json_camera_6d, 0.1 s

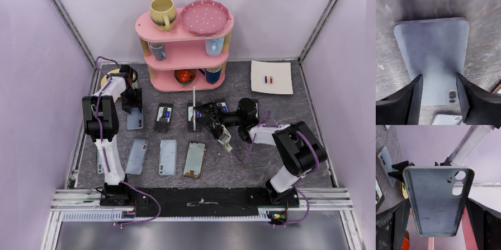R 37 -36 892, -99 14 -4, -3 -46 -89, 80. L -263 -73 1137, 3 31 95, 100 -9 0, 47. Camera 989, -4 -46 -89
{"right": {"position": [0.037, -0.036, 0.892], "rotation": [0.140, 0.878, -0.457, -0.031, -0.457, -0.889], "gripper": 0.080}, "left": {"position": [-0.263, -0.073, 1.137], "rotation": [-0.089, -0.945, 0.315, 0.996, -0.092, 0.003], "gripper": 0.047}}

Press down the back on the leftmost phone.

{"right": {"position": [0.030, -0.024, 0.899], "rotation": [0.157, 0.877, -0.455, -0.035, -0.455, -0.890], "gripper": 0.067}, "left": {"position": [-0.264, -0.047, 1.151], "rotation": [-0.085, -0.919, 0.385, 0.996, -0.089, 0.009], "gripper": 0.047}}
